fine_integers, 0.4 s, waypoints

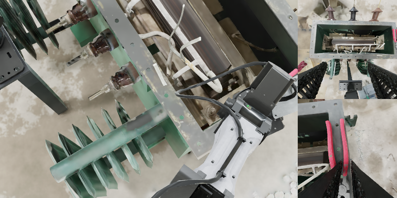R 424 -163 865, 47 -5 -88, -13 -99 -2, 23. L 278 331 1156, 46 -2 -89, 0 -100 2, 94. Camera 120 -176 1862, 10 16 -98, 84 -53 0
42407,-16271,86510,30269,-2050,7554,2337,27766,33107,115608,30310,67,7411,9400

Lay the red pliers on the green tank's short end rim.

39837,-15891,96327,30304,-2237,7941,2374,27753,33104,115630,30309,66,7419,9400
